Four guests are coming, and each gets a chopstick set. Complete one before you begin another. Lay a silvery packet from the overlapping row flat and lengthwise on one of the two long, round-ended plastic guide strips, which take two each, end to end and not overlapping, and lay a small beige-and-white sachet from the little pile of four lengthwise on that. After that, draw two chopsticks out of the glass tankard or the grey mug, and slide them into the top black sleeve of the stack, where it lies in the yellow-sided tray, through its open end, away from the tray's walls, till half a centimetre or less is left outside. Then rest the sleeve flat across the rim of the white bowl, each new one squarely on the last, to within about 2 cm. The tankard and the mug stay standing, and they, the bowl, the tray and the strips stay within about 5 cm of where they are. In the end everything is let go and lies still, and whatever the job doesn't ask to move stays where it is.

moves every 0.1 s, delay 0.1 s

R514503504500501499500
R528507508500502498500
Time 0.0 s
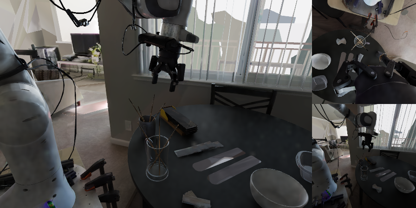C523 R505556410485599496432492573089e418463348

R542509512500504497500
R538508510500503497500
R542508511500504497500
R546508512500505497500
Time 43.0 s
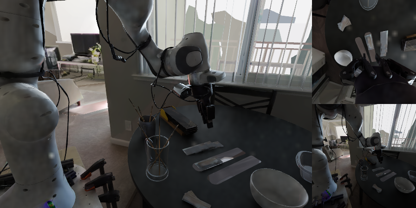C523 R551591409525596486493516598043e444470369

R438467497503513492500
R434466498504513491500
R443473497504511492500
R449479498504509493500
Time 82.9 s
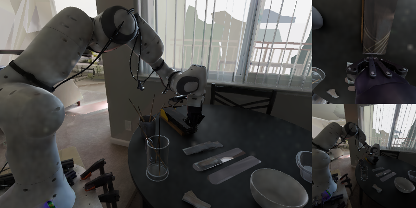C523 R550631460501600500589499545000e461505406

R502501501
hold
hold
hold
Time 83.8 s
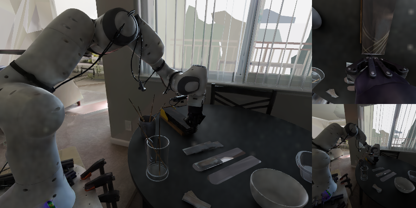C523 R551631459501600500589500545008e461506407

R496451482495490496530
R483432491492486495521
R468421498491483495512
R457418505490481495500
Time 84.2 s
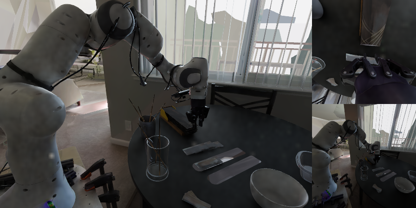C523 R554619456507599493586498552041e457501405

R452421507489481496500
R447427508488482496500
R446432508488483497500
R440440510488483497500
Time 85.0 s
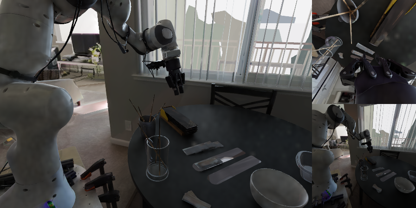C523 R528579466524593472563507577043e435482399

R473497497496494501500
R477499497497495501500
R479499498498495502500
R480498498499495502500
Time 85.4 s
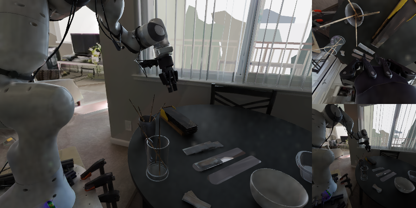C523 R522577467527591468560510580043e432480398

R480498499500496502500
R480498499500496502500
R480498499499496502500
R481499498500496502500
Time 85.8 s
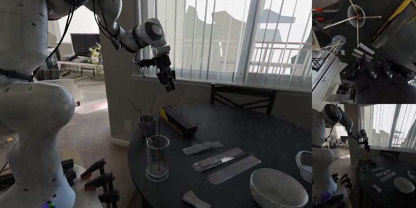C523 R519576467528590467558511581043e430480398

R484500498500497502500
R486501497501498502500
R488501496501498502500
R489501496501498503500
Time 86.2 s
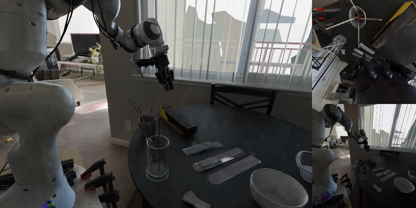C523 R518575468529590467557512581043e430480397

R488501497501498503500
R489501498501498502500
R492500499501498502500
R496500500
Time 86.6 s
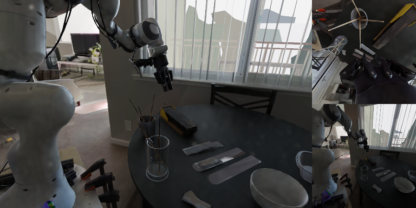C523 R515575467528590467556513582043e429479396

hold
R502501501
R503502502
R504502502
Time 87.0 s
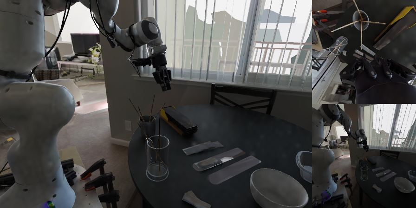C523 R514575466527591467556513582043e429478395

R504502502
R503501502
R503501501
R503501501
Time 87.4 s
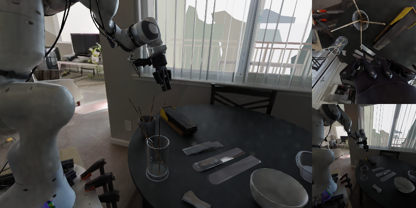C523 R514575467527591468555513582043e429478395

R503501501
R503501501
R502501501
R501501501
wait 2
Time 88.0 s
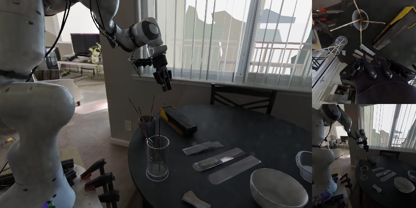C523 R515575466527591468555513583043e429478395

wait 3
R491508495500498499500
R482518487500496499500
R475524482500495499500
R472530478500495499500
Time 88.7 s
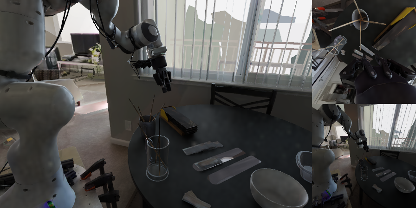C523 R514578466529590468553513584043e429478395

R472529478501496499500
R475526479502497500500
R478522480502498500500
R483513484
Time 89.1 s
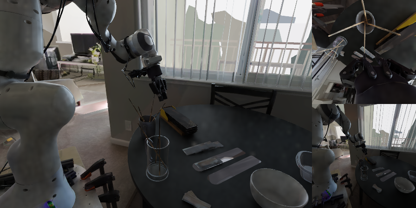C523 R509588462532589469548513587043e427476393

R486510487
R489509490
R490509491
R491509491
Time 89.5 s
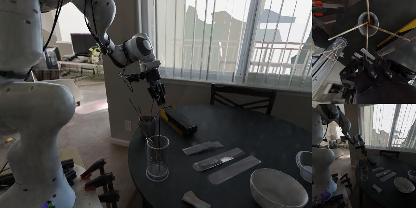C523 R508592460532590470546513588043e427476393

R492509492
R493509492
R494510493
R495509493
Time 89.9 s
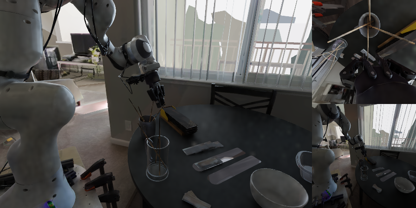C523 R507594459532590470546513588043e427476393

R495507494
R496505495
R496503495
R496502495
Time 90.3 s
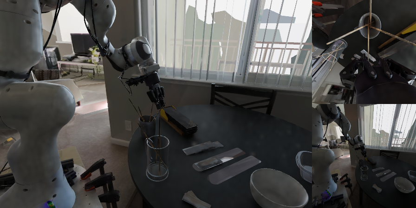C523 R507596459532590470546513588043e427476393

R496501496
R497500497
R497499498
R497498499
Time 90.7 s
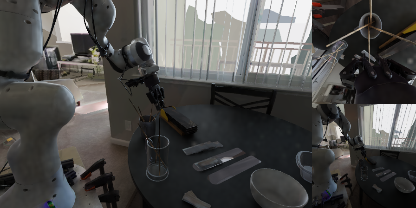C523 R507597458532590470548512587043e427476393

R497497499
R498497499
R499497499
hold
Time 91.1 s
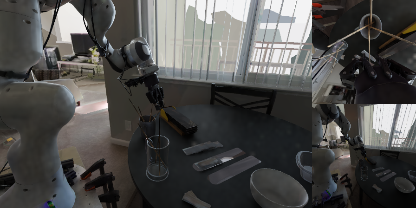C523 R506597458532590470548512587043e427476392

hold
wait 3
R501502499500501502500
R502504498501503505500
R502504498501503505500
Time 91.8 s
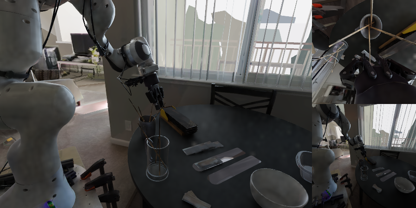C523 R506596457532590471548511587043e427475392

R501504499501503505500
R501504500500501504500
R499503501500500504500
R499503502500500503500
